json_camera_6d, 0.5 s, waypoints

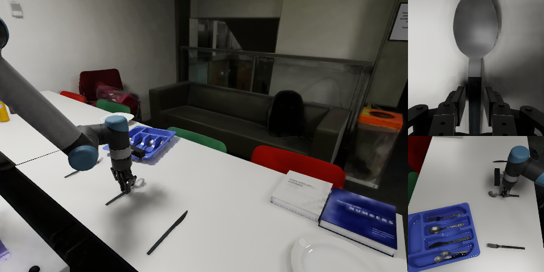R -319 211 939, -4 91 42, 82 27 -50, 21. Camera 616, 3 -91 -41
{"arm": {"position": [-0.319, 0.211, 0.939], "rotation": [0.569, -0.328, 0.754, 0.821, 0.269, -0.503], "gripper": 0.021}}

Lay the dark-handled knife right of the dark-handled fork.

{"arm": {"position": [-0.319, 0.196, 0.932], "rotation": [0.568, -0.329, 0.754, 0.822, 0.260, -0.506], "gripper": 0.019}}
